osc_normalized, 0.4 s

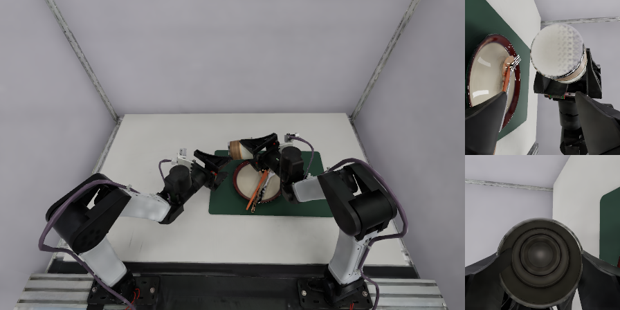R 422 -59 159, 81 58 -6, 3 -16 -99, 72. L 359 15 139, 83 -54 -14, 5 -19 98, 80. Camera -114 -34 796, 62 3 -78, 2 -100 -2

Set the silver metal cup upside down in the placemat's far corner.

[0.043, 0.000, 0.019, 0.147, 0.054, -0.045, -0.19, 0.037, -0.043, 0.043, -0.157, 0.026, -0.003, -1.00]
